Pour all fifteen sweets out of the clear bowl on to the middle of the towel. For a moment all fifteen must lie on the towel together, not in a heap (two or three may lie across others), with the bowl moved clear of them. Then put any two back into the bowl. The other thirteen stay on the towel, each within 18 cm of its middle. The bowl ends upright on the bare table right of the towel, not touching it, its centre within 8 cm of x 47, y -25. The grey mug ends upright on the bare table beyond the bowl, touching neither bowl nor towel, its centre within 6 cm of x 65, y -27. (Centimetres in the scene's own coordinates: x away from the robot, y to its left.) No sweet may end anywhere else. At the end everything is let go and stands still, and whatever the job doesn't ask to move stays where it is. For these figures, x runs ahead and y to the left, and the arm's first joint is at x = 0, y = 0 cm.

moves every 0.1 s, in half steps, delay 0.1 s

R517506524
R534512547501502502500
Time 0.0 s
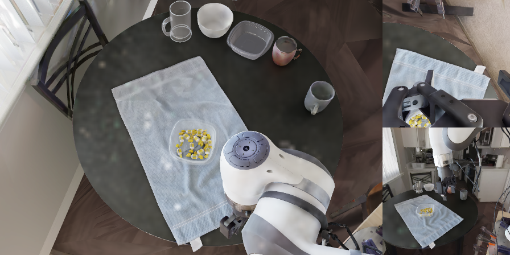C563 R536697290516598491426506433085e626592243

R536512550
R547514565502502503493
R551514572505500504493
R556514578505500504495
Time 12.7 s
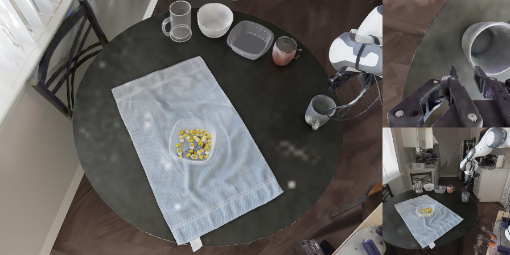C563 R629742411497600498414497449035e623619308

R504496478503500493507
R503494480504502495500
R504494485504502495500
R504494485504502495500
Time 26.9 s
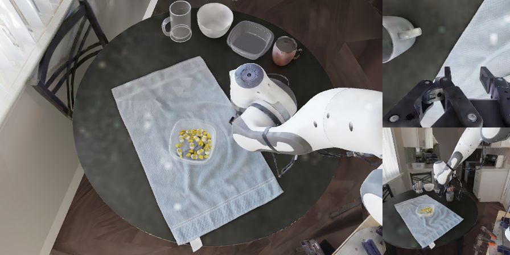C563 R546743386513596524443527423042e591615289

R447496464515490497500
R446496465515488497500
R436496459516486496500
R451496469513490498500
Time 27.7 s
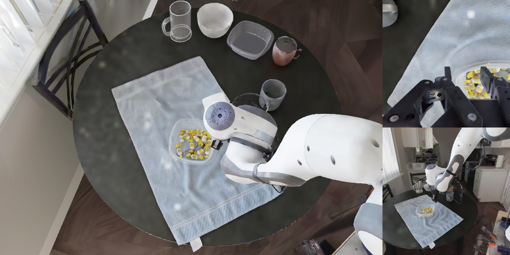C563 R530744371515592536457539418042e584614280

R442508468512488496500
R439512470514488495500
R433518465515486494500
R444518476514490495500
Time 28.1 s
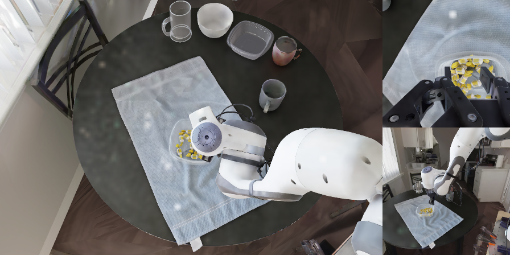C563 R520744362514590542466544417042e581614275

R440526474514490495500
R438530475515488494500
R431532476517488493500
R438528485514490495500
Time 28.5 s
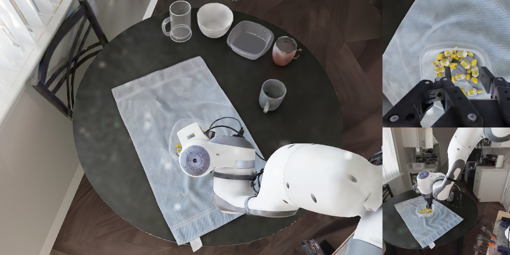C563 R514747354514588546473548417042e577616271

R439526490514492495500
R444522498514492495500
R448520503515494497500
R452518505513496498500
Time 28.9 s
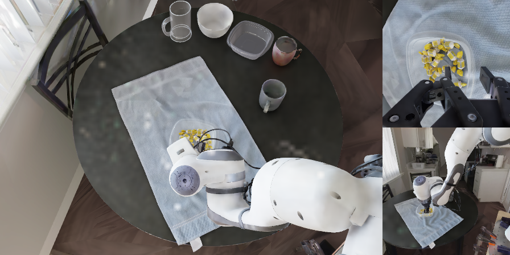C563 R508750349513586549478551417042e573618269

R456516507512496496500
R460514509510498497500
R464512511510498497500
R464510511510498497500
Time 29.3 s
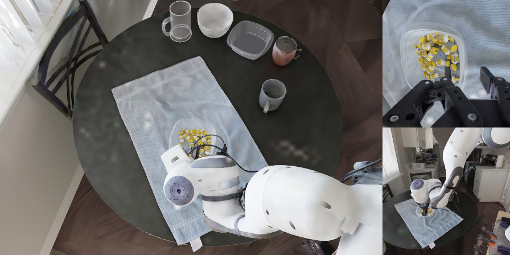C563 R505752346512585551481553417042e571620267

R465510510510498497500
R465512510510498497500
R469510512510500497500
R474508516509502499500
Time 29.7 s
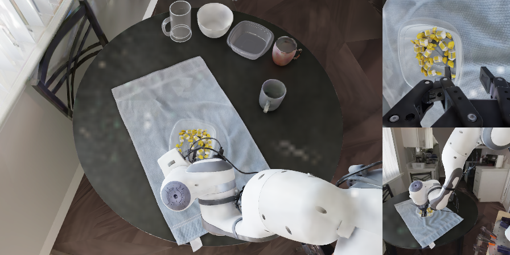C563 R503753345512584553483554417042e570621266

R477506519510502500500
R478506521508502501500
R478504521507502500500
R477506519507502500500
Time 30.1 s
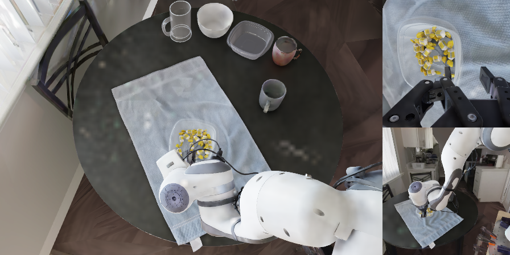C563 R502753345512584553483555418042e569622266

R480506517507500500500
R484506512
R492504506
hold
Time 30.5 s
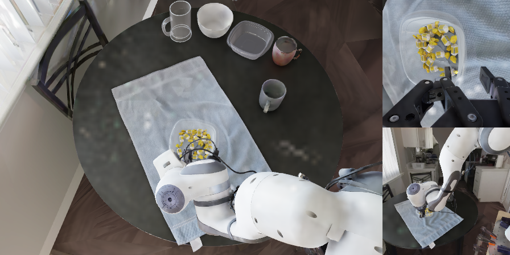C563 R500754347512582556483557420042e567624266

hold
R503494500
R503496498
R505496497
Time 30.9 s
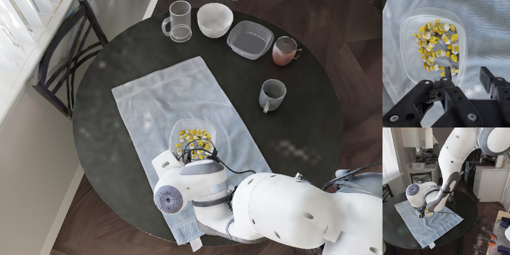C563 R499754348512582556483558420042e567625266

R504496495
R504496495
R504496495
R505496497
R505496497
R505496497
R505498497
R505498497
R505500497
R505500497
hold
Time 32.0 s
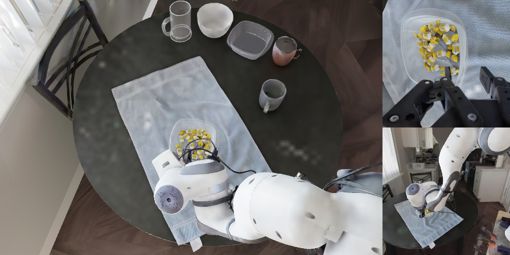C563 R500754347512582556483558420042e567624266

hold
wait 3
R497522512
R495538523
R494544529
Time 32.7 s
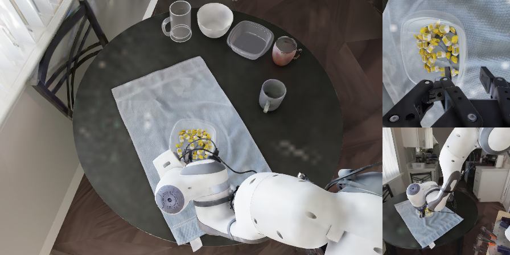C563 R500754347513582556483557420042e567624266

R493552535
R486552539
R481550538
R480546537
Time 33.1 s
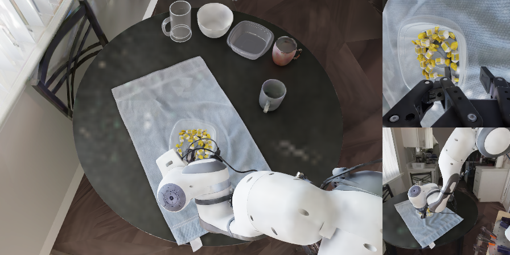C563 R503759350514582556483557420042e565627267

R478540531
R478536528
R480534527
R483534527
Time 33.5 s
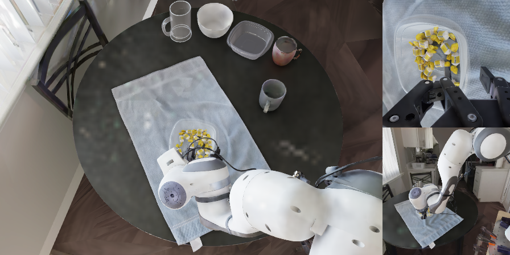C563 R503762351515582556484557420042e564629269

R483534527
R483532527
R480526524
R479522522
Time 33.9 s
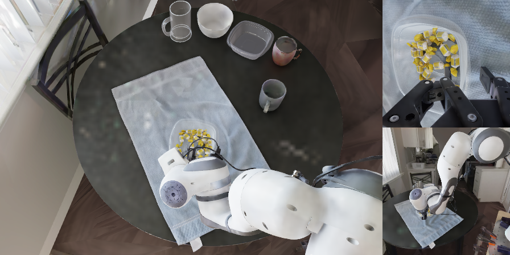C563 R503764352515582555484557420042e563631270

R480520520
R480518520
R480518520501500504460
R483518517501500504460
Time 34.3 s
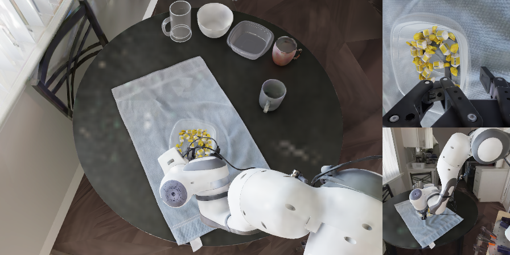C563 R502765354514582556484557420040e563632270

R489514513500500503460
R493510505500500503470
R497502500500502500479
R498500497500502500484
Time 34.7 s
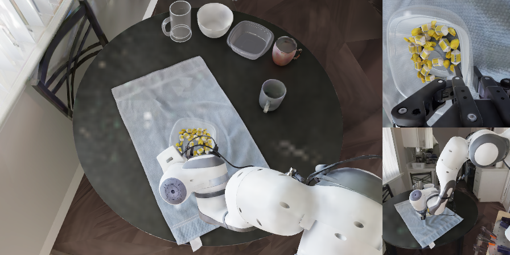C563 R501767356512582556483557420016e562634271

R501500494500502500484
R501500494500502500484
R501500494
R501500494
R503500493
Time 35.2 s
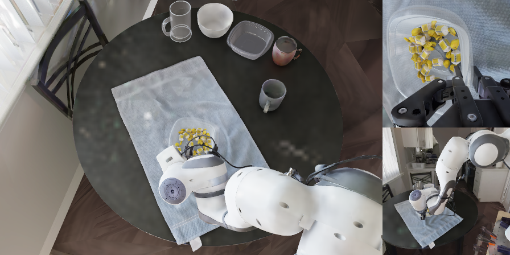C563 R500767356512582556483557420016e562634271

R504500495
R504500495
R504500495
R504500495
R504500495
R503500498
R503500498
R504500499
R504500499
R504500499
R504500499
R504500499
R504500499
R504500499
R504500499
R504500499
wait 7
R493468500491508501490
R482436503484516504490
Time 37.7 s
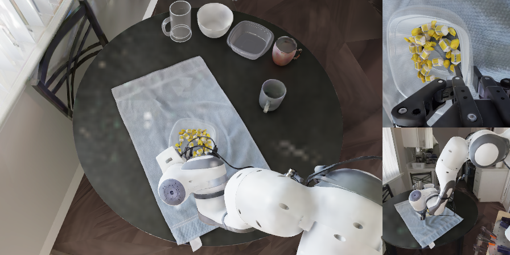C563 R501767355513582556482557420016e562634271

R467414506473522510490
R451396518469526515490
R442392529466528517490
R440400536467530519490
